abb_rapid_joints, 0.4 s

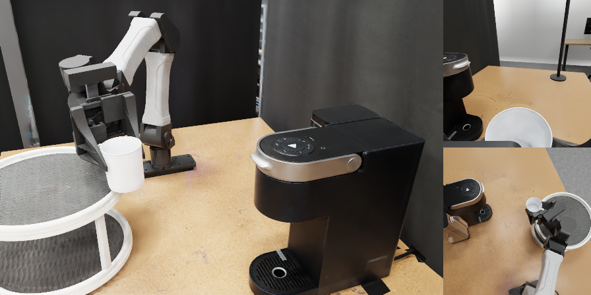R joints -42 79 50 20 -59 -5, 370 -143 253, 96 29 -7, 29 -96 -3, 68. Camera 1026 -206 603, -83 32 -45, 35 93 1
MoveAbsJ [-42.3,78.7,50.1,20.4,-58.8,-5.3], vmax, fine, tool0;
g_MoveTo 68.0;

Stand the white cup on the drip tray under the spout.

MoveAbsJ [-31.8,74.6,44.4,25.7,-46.9,-3.1], vmax, fine, tool0;
g_MoveTo 57.9;
